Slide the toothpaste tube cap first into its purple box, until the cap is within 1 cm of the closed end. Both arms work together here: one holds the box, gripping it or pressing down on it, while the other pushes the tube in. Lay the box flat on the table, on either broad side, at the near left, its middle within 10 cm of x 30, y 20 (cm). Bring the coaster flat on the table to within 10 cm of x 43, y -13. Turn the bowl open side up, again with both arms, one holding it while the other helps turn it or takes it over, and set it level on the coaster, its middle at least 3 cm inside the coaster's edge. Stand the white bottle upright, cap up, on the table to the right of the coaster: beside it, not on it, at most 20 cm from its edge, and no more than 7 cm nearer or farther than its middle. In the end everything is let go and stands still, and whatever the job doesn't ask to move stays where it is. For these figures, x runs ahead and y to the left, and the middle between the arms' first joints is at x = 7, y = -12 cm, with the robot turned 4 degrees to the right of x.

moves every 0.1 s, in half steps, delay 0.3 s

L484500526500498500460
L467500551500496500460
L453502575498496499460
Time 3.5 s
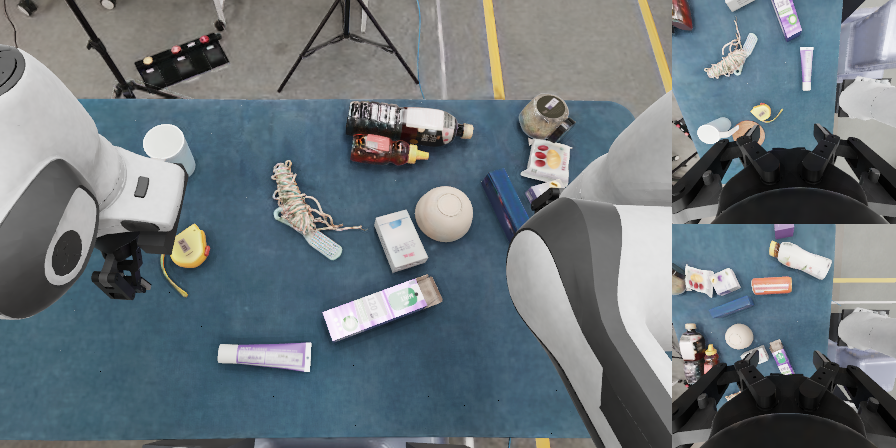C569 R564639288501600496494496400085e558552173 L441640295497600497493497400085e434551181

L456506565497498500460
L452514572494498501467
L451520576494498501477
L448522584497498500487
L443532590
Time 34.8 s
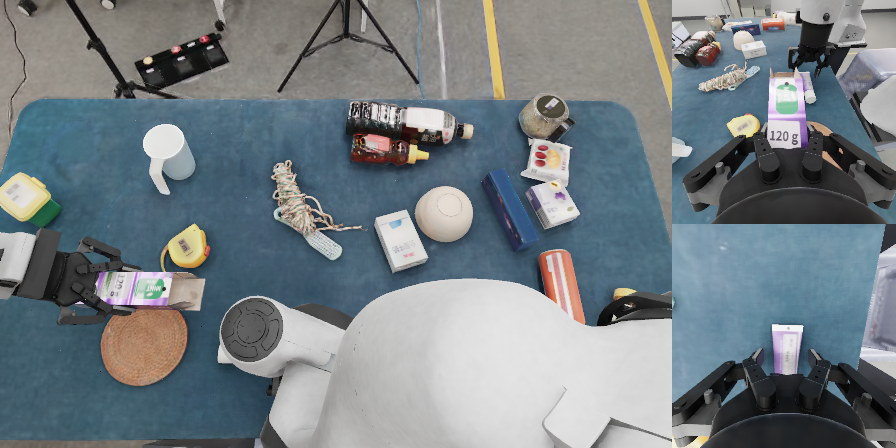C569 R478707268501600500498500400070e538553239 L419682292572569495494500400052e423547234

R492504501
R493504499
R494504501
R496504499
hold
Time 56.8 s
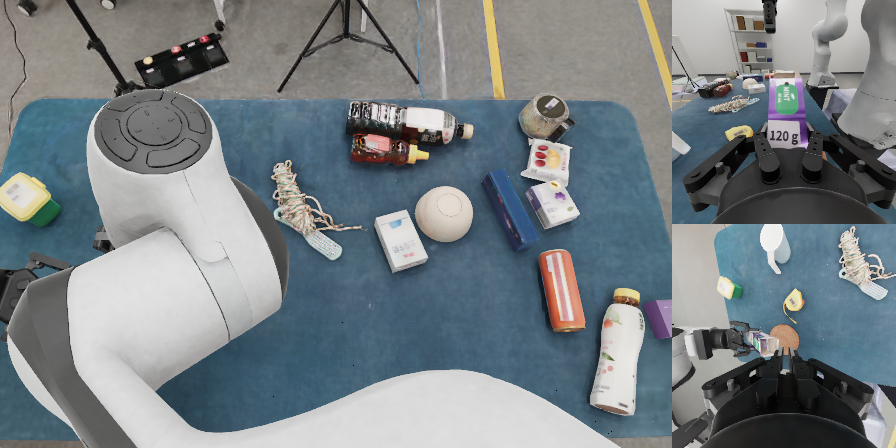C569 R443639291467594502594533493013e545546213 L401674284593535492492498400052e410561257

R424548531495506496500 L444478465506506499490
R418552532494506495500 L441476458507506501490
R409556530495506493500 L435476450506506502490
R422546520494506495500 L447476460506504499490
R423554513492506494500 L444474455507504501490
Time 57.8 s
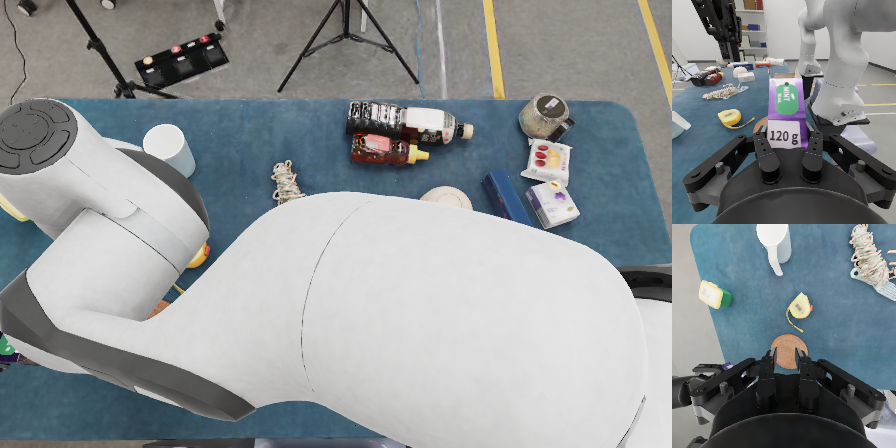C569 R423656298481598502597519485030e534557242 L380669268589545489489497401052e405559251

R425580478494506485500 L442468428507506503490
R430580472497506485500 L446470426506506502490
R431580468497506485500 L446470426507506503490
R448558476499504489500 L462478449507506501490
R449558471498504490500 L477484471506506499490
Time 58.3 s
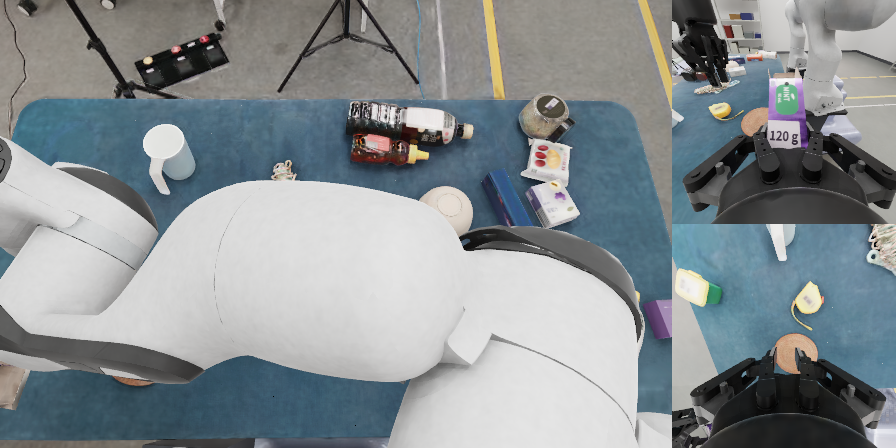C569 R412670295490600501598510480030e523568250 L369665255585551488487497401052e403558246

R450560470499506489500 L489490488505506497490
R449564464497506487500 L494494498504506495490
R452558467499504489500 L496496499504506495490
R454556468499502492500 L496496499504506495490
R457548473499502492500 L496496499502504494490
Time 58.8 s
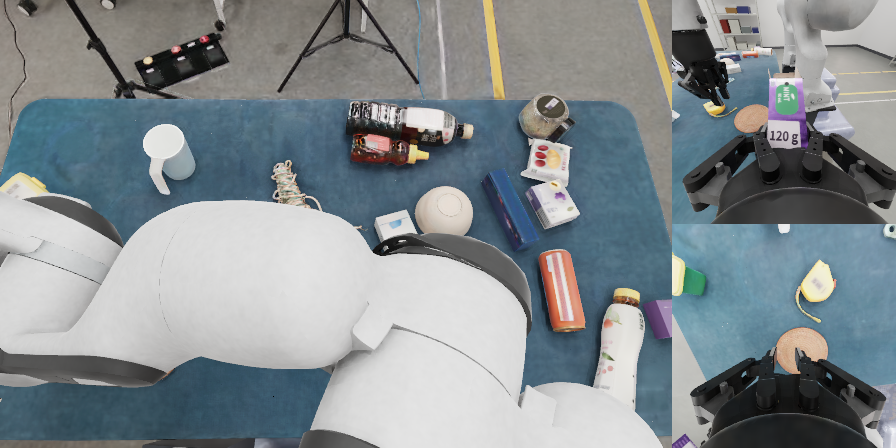C569 R405681290498600499597502476030e513577252 L364663248584553488487498401052e403557243

R462542477501502493500 L497496500501504496490
R467536481501502493500
R469530481 L497502497
R473524483 L497504497
R476520486501500496500 L500502497
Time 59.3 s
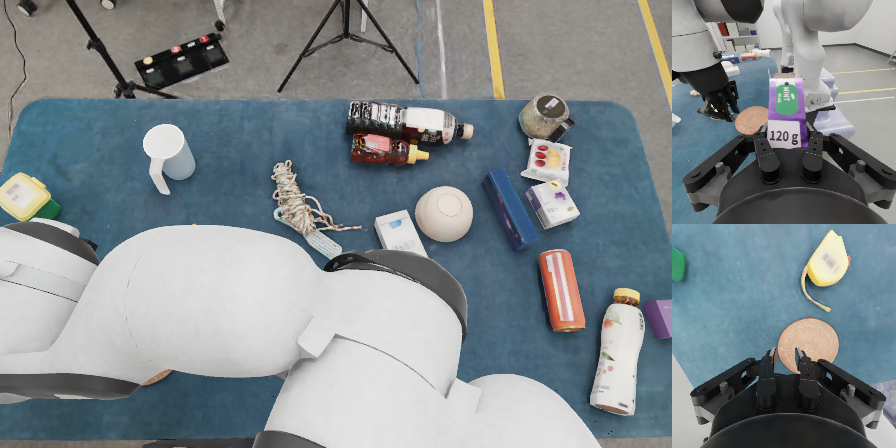C569 R399690285503600498596497474030e505585252 L364662248584552487484500401052e402557244

R478518485
R478518485
R477520484500500497500
R481516485
R483512489
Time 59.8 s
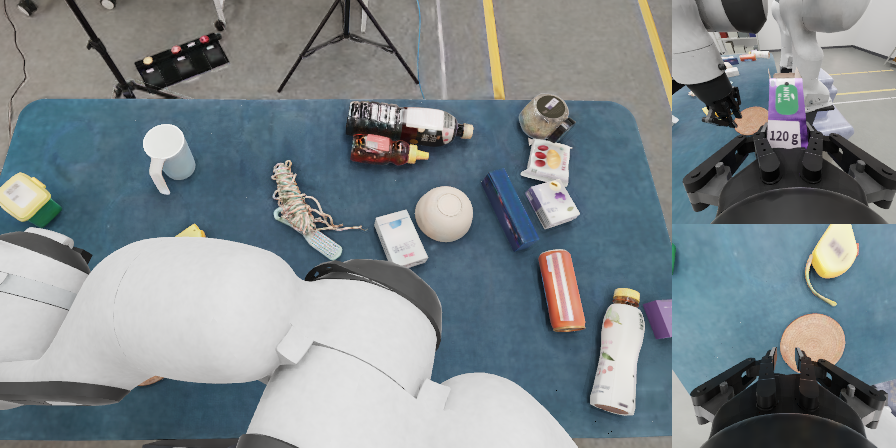C569 R397693283505600498596495473030e502589252 L364662248585551486484500401052e402558245

R486508492
R488504493
R489504491
R488504490
R490504490
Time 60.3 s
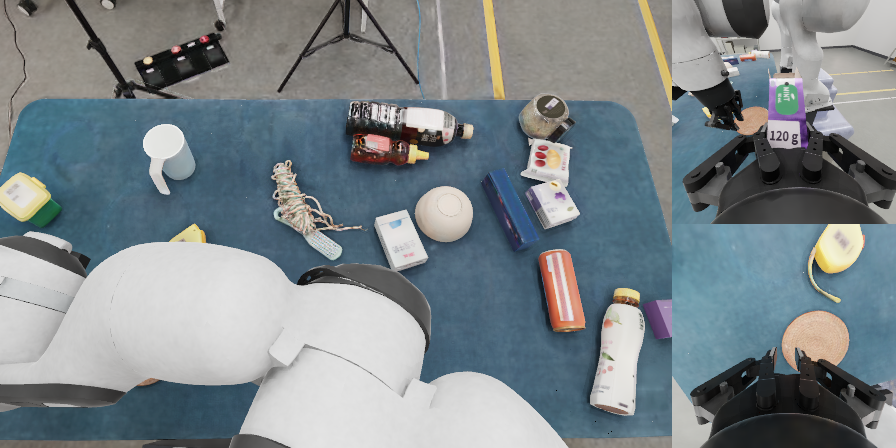C569 R396695282506600498596494472030e501591251 L364662248585551486484500401052e402558245

R492504491
R497502495
hold
hold
hold
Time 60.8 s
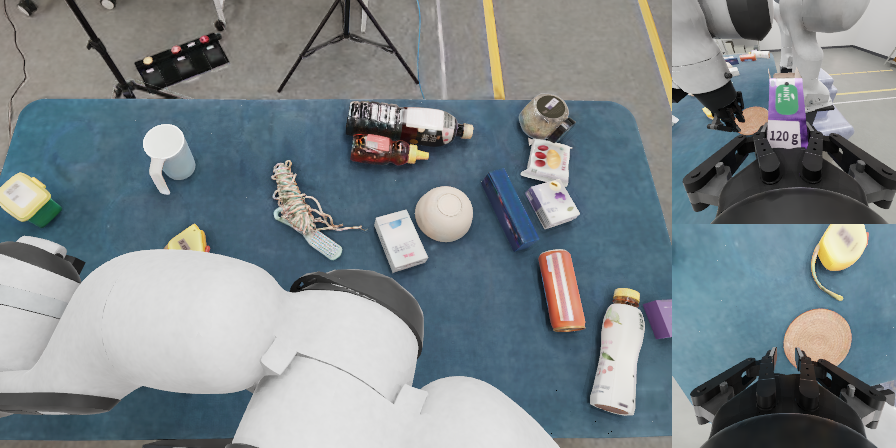C569 R395695281506600499596494473030e499592250 L364662248585551486484500401052e402558244

hold
hold
hold
hold
hold
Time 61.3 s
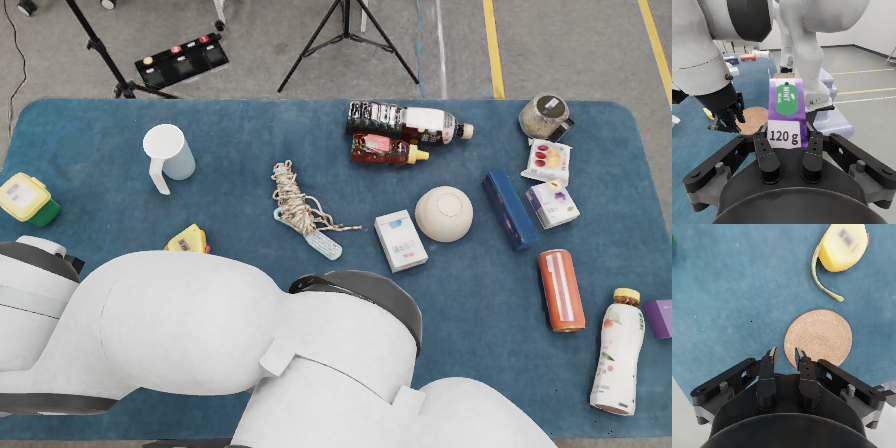C569 R395695281506600499596494473030e499592250 L364662248585552487484500401052e402557244

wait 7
R499518494
R498540493500496500500
R498556490
R495568491
R491562495
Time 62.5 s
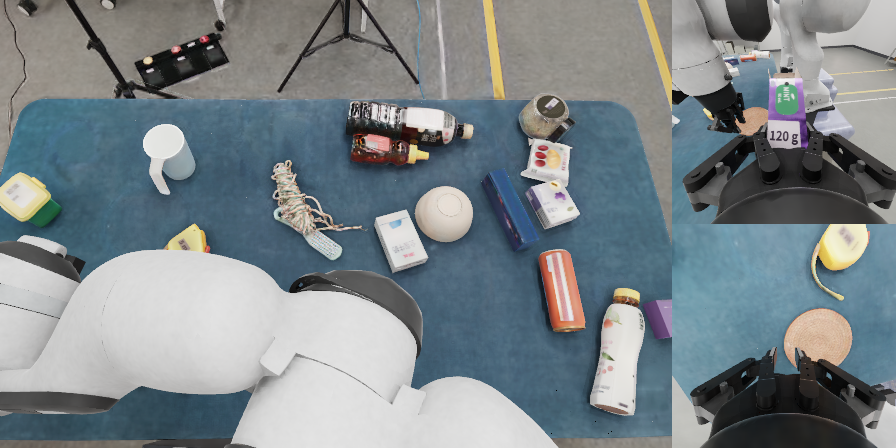C569 R395696281507600498596493473030e499593250 L364662248585551487484500401052e402557244

R488552498
R488540506506498502500
R488534508507498503500
R486522512509498502500
R484516513509498502500
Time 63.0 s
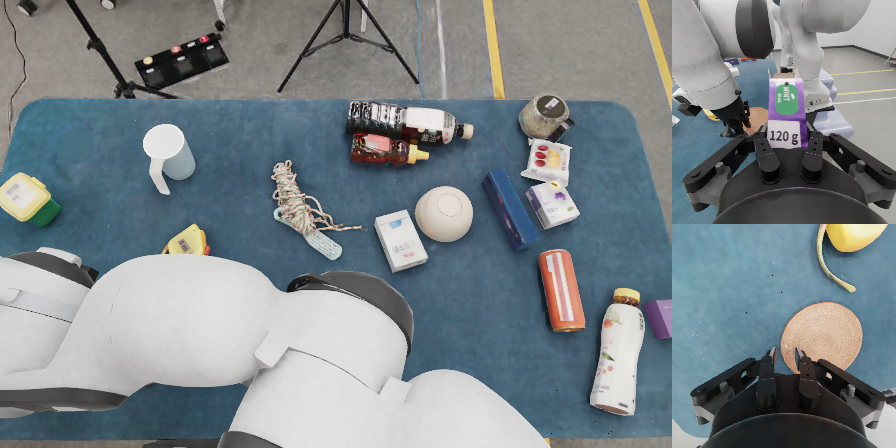C569 R396706278508600495596491473030e498596251 L364662248585551487484500401052e402557244

R484512513509498502500
R484508513510498503500
R493508512510498503500
R502508510510498503500
R517508504509498502500
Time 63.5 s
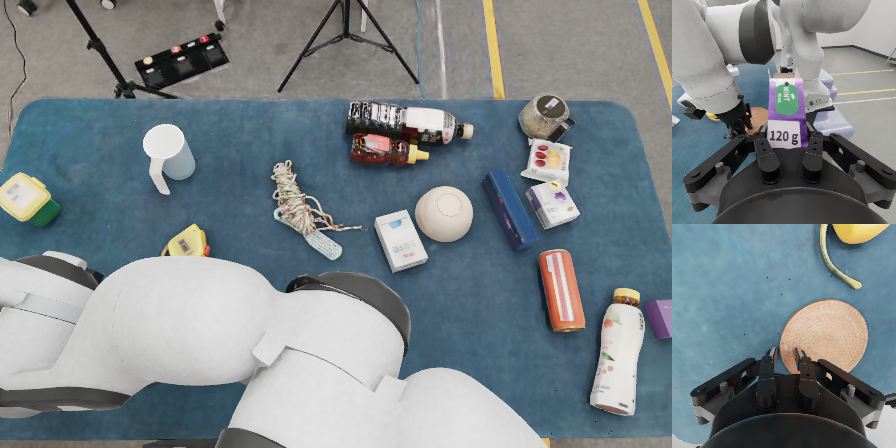C569 R396708278508600494596491473030e497598252 L364662248585551487484500401052e402557244

R531508499507498501500
R545502498507498501500
R559500494506498499500
R574500491506496499500
R584500488506496499500
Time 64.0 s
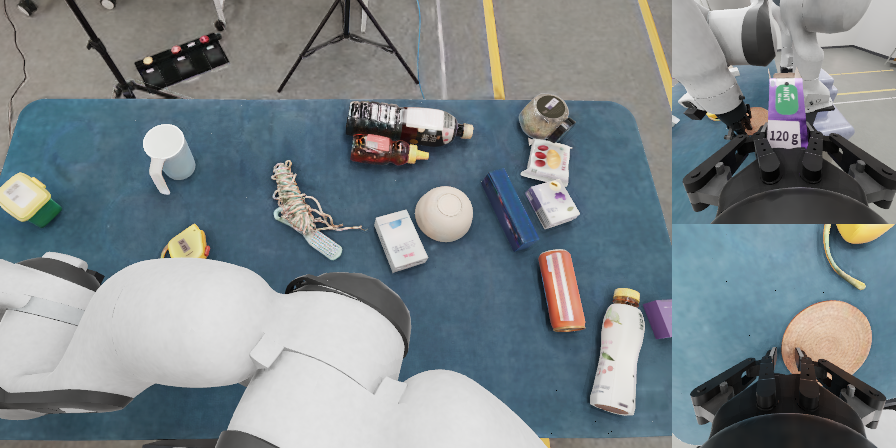C569 R396708278506600496596493474030e498596251 L364662248585551487484500401052e402557244

R591502486504492498500
R598502484505490497500
R599502482505486497500
R601502483504484498500
R599502485504482498500
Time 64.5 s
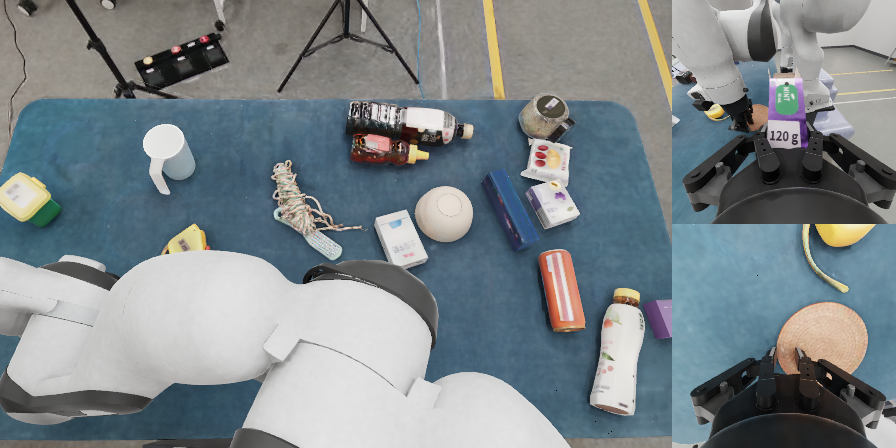C569 R405708277506600497597494476030e503589252 L364662248585552487484500401052e402557244

R600500488504482498500
R600500491504482498500
R600502491503480500500
R599504492503480500500
R600504493503478500500
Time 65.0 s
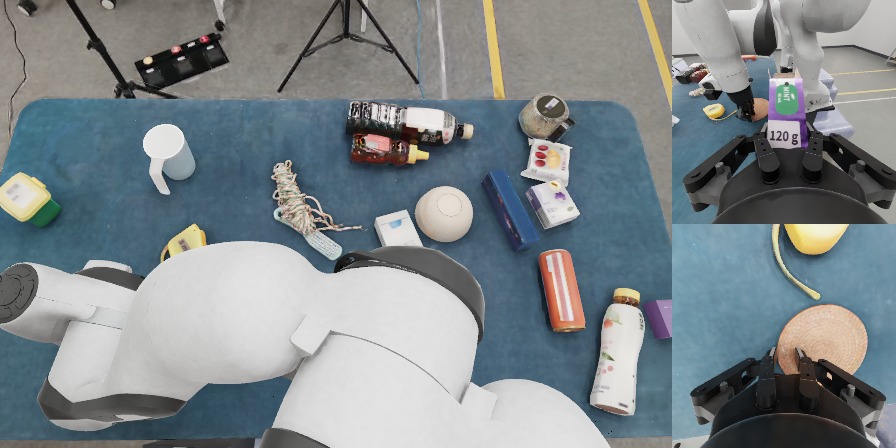C569 R417708276506600498599494485030e509580252 L364662248585552487484500401052e402557244

R601504496504478498500
R599504498503478497500
R601504499503478497500
R600504501501478498500
R598504502503478500500
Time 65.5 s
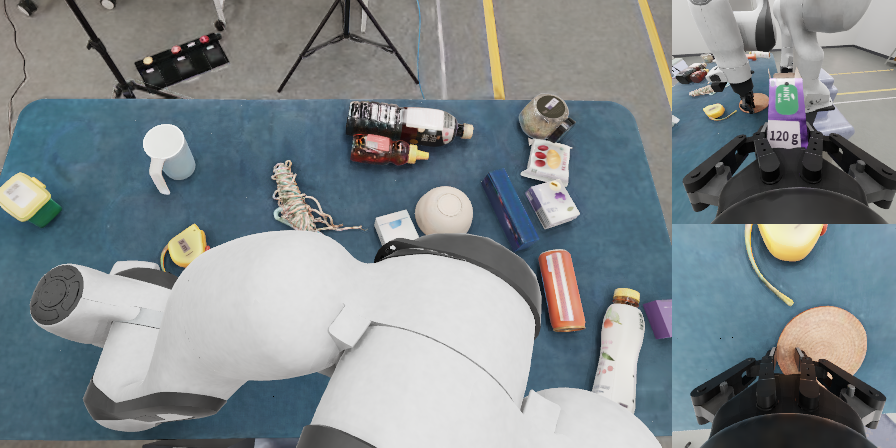C569 R430708277506600499600494496030e516574253 L364662248585552487484500401052e402557244

R597502504503478500500
R597496504503478500500
R597498504501478498500
R596498505503478500500
R593498506503478500500
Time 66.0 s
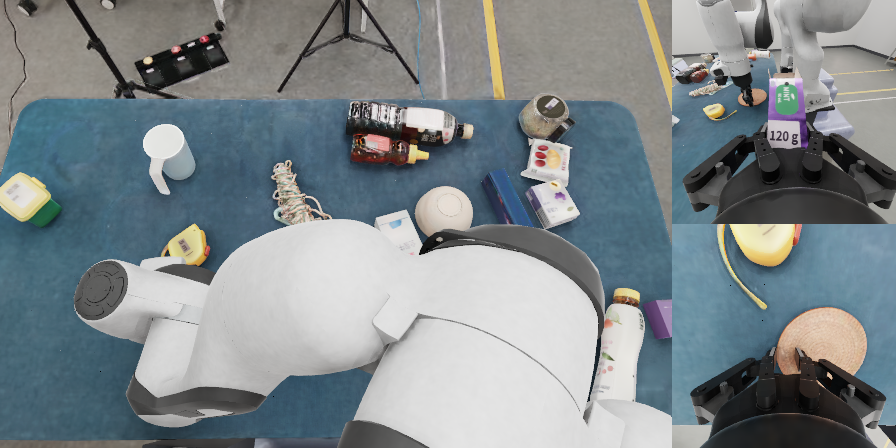C569 R442708279506600499599494508030e523569252 L364662248585552487484500401052e402557244

R590496506503480500500
R590494506503480500500
R589494507503480500500
R589494507503478500500
R583494505503480500500
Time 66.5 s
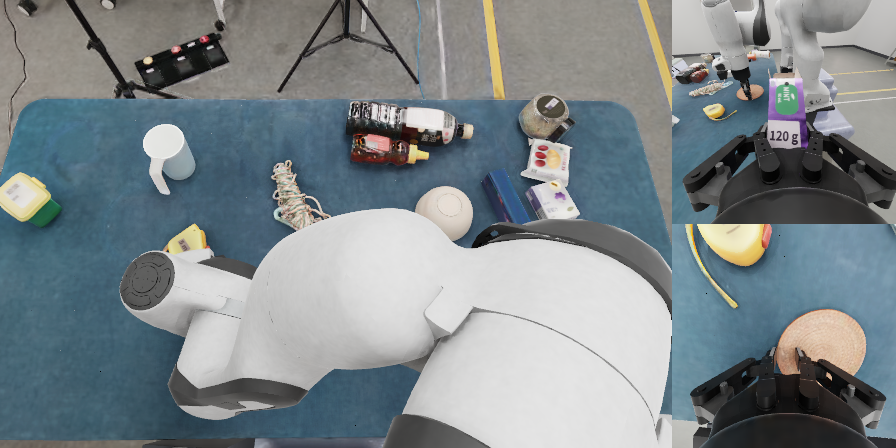C569 R455708282506600500598494520030e529565252 L364662248585552487484500401052e402557244

R574494503504482501500
R566492501504484501500
R549492496504488501500
R542490495503490500500
R537488496503490500500
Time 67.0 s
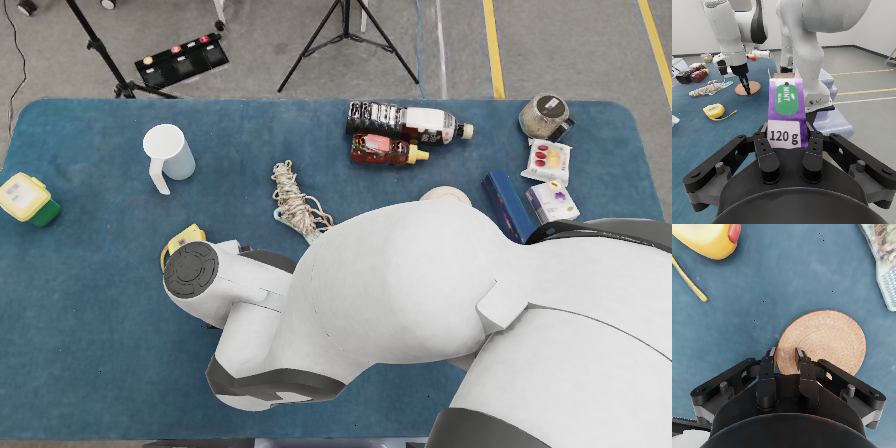C569 R466708285506600500595494530030e534562251 L364662248585552487484500401052e402557244

R535488495504490501500
R537490496504492501500
R537492496504492501500
R535492498504492501500
R531494497504492501500
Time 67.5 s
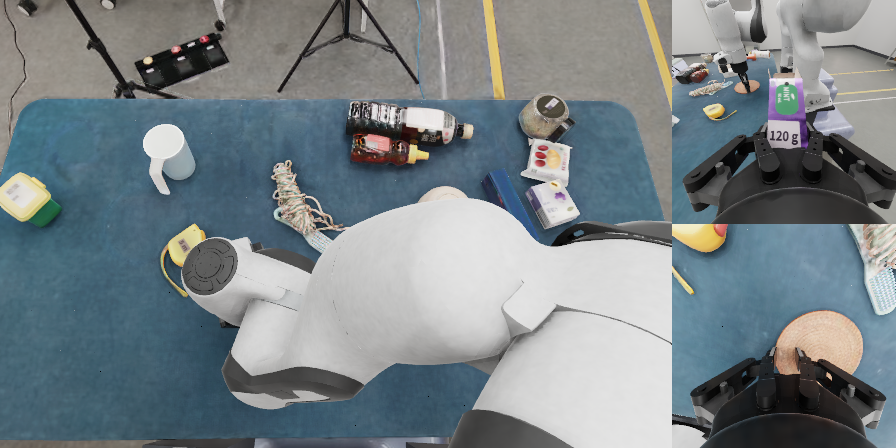C569 R471708286506600500594494534030e537560250 L364662248585552487484500401052e402557244

R525494494504494501500
R518494494504496501500
R516494493
R516496493
R500500500500500500500
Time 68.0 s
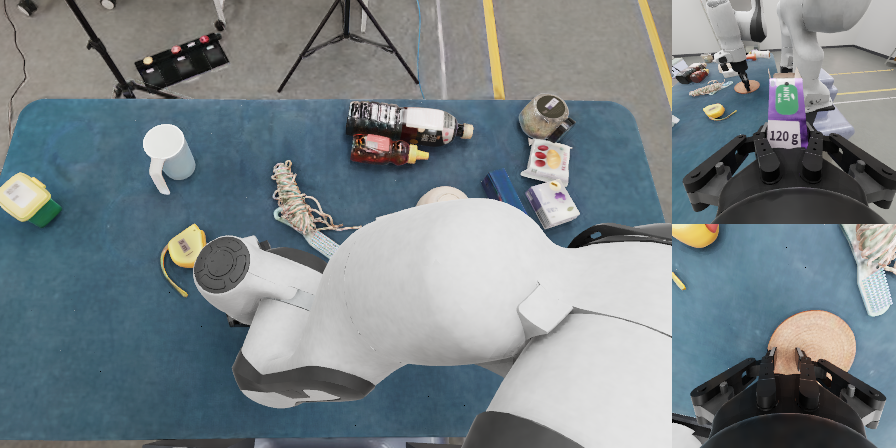C569 R473708286506600501593494536030e538559250 L364662248585552487484500401052e402557244

hold
hold
hold
hold
hold
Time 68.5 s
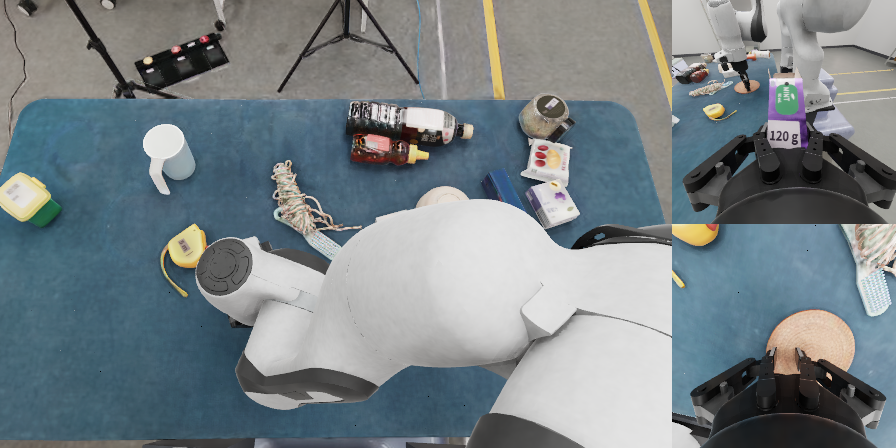C569 R474707286506600501593494537030e538559250 L364662248585552487484500401052e402557244

hold
hold
R501482506500500500540 L518520512501498506490
R504462508500500500540 L538538526501498511490
R507444511500502500540 L560552538502496514490
R510444510500500500540 L558544536501494511490
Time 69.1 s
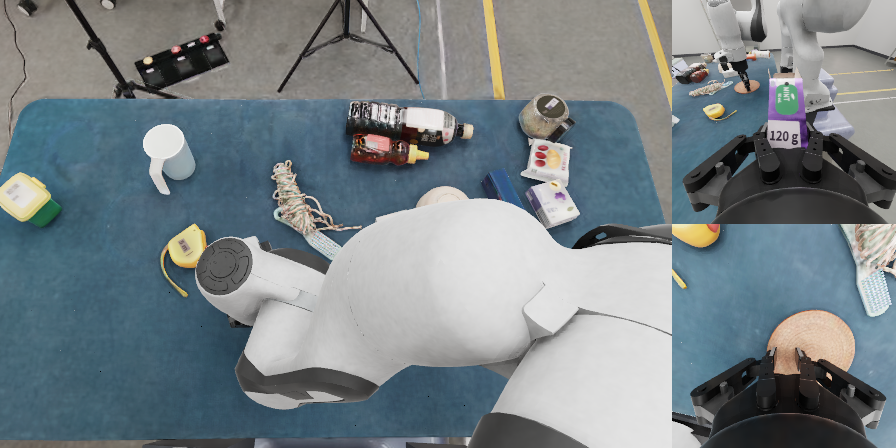C569 R473707286506600501593494537033e539559249 L364662248584552486484500401052e403557244

R532450524501500498534 L565544537503494513490
R553460533501500498526 L567544538503492515490
R571468542498500499517 L573550541505492517490
R569478532498500499509 L564538536504492514490
R572480532 L566538535504494514490
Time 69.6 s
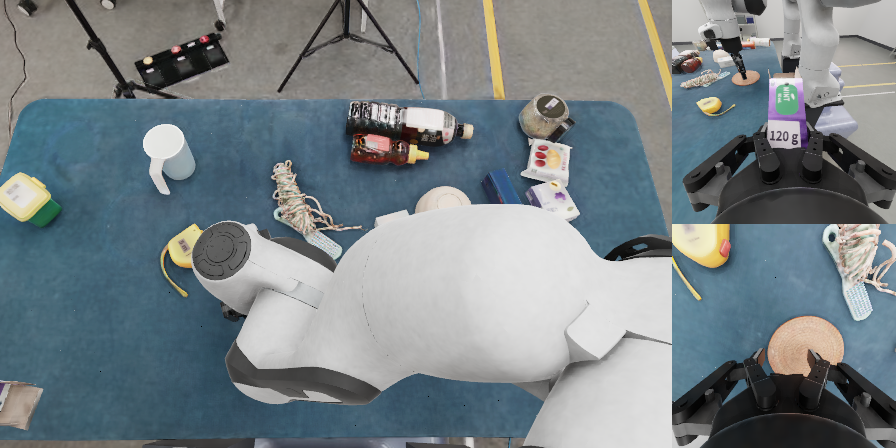C569 R474700291505600501593495535076e542556246 L373672253579559486485498401052e408554241

R572480532 L568540537505494517490
R575478535500500500500 L573546541506492518490
R563478527 L564536536504492514490
R567480531 L568536534504492514490
R569480532499500502500 L567538531503494515490
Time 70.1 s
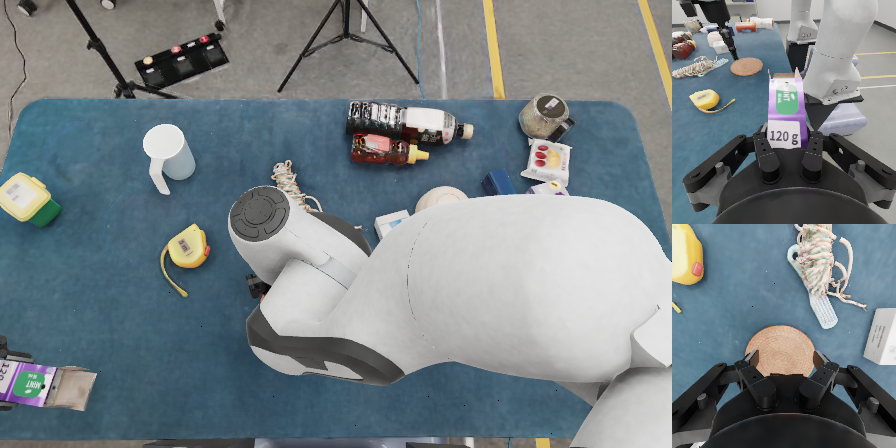C569 R486697300505600501594495534085e547554244 L385682259573567489487498401052e413550236

R577482539 L573544533503494518490
R567484531 L564534529504494514490
R569486532 L567536525504494514490
R569486535500500500500 L568538524505492517490
R573486541 L574544523503492518490
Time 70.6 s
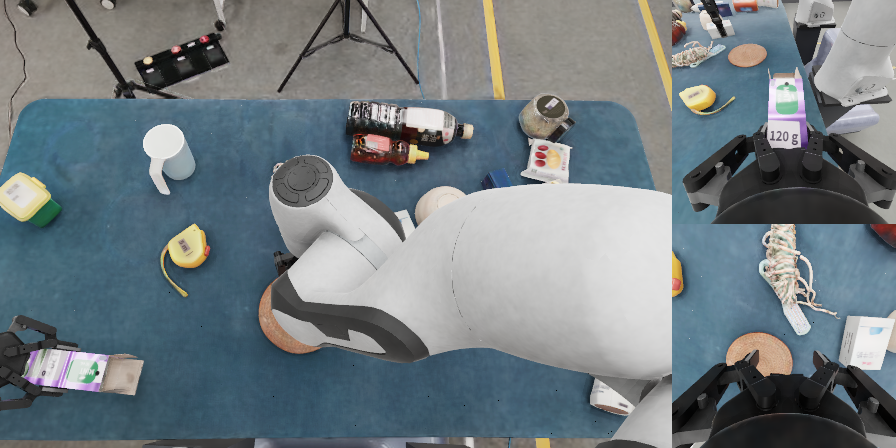C569 R497694309503600501594497533085e551553243 L397690263567574491489498401052e417548230

R561486536 L565536519503494515490
R564486541499502502500 L556538517503496513490
R565486547 L546540516503496513490
R573486553 L543548517503494513490
R554488541 L531538512501498508490
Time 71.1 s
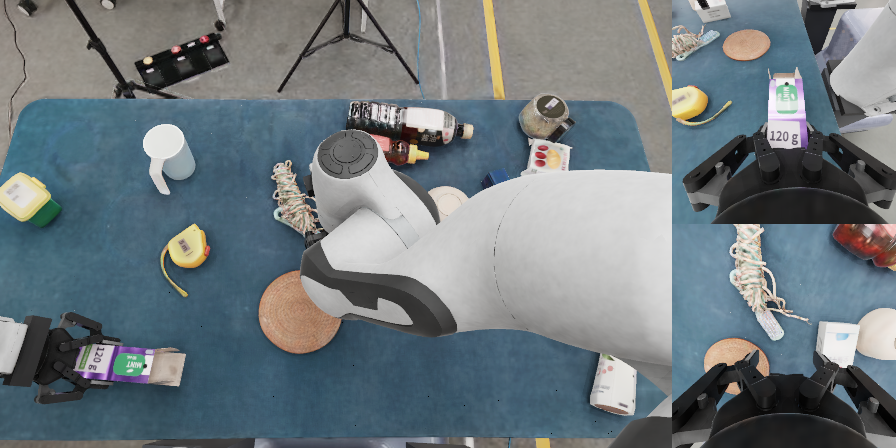C569 R509693316503600501595497532085e554553243 L410698265560580494491499400052e420547228

R556492542499502502500 L515536507
R556496545 L499536504
R564500551 L491540505
R549502542 L488534506
R553506545496500505500 L489526507
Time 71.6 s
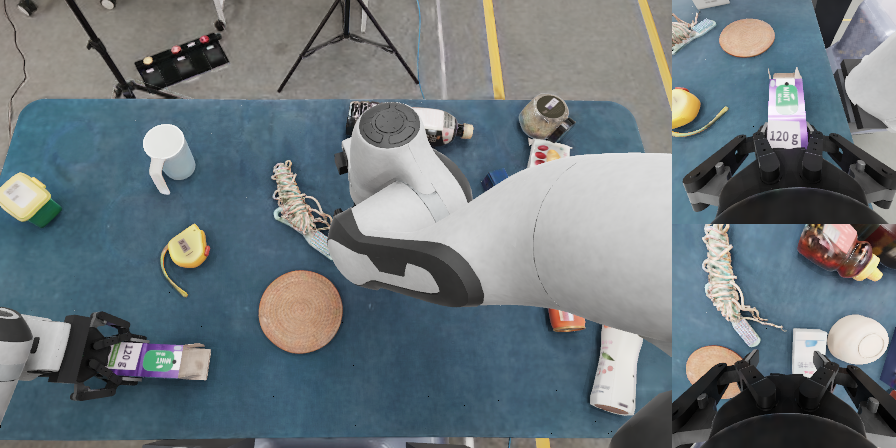C569 R521691325504600502595496530085e557553244 L417703267556582496495499400052e422547231

R555508550496500505500 L488520508
R563508556496500505500 L490514512
R549508544496500505500 L490512512
R551510549496500505500 L490510512
R552514550496500505500 L491510511
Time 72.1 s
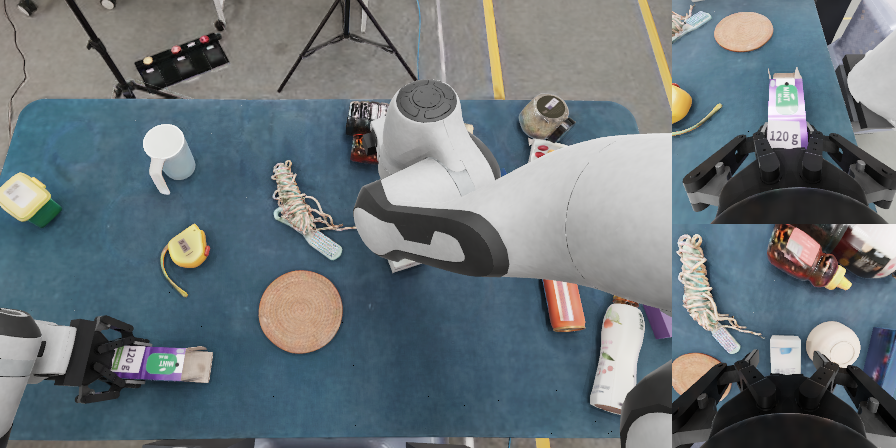C569 R532690333503600502596496529085e561554247 L416706266556583496495498400052e422548236

R557514554496500505500 L493508505
R548512546 L494506501
R543514542 L496502499500498500533
R535512536 L497502497500498500533
R531512532497500503500 L497502497500498500533
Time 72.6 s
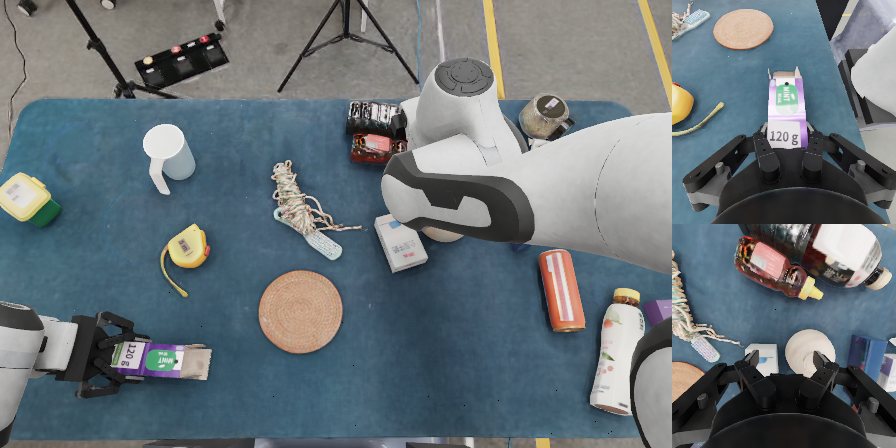C569 R543691342502600502596497528085e565557251 L416707267556583495492500400052e422549239

R527510530 L497502497500498500526
R524510527 L498500499500498500517
R521508522 L501498498501500498507
R518508519
R517508517
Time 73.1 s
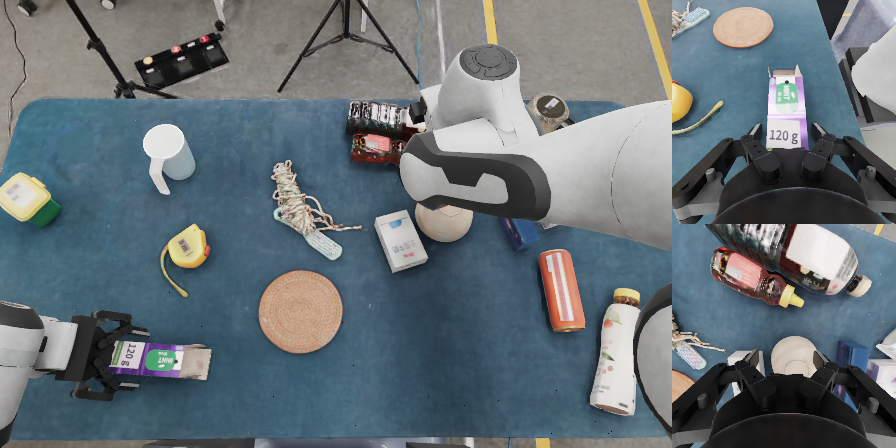C569 R549692347501600501596498527085e568559254 L415708267556583496493499400085e422549240

R516508515 L503496500
R517508517 L503496500
R513508513 L503496500
R508508509 L503496500
R505506507 L503496500
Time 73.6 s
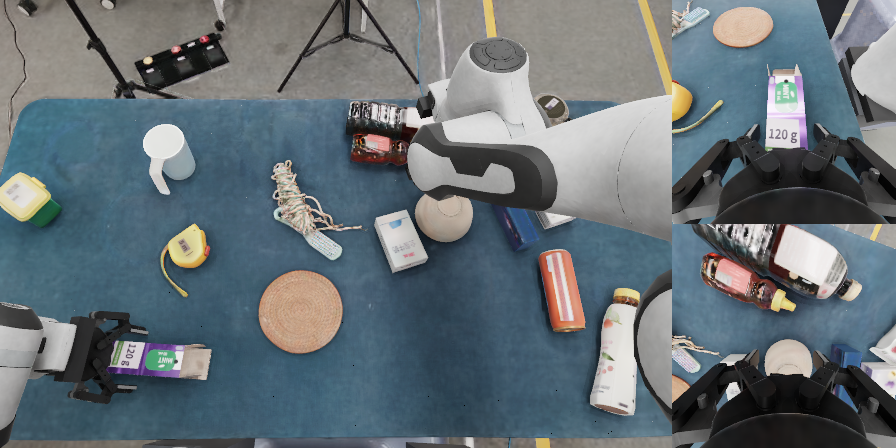C569 R552692350501600501596499526085e569561256 L415708267556583496493500400084e422549240

R502506504 L503496500
R502504504 L503496500
R500504503 L503496500
L503496500
R496500499 L503496500
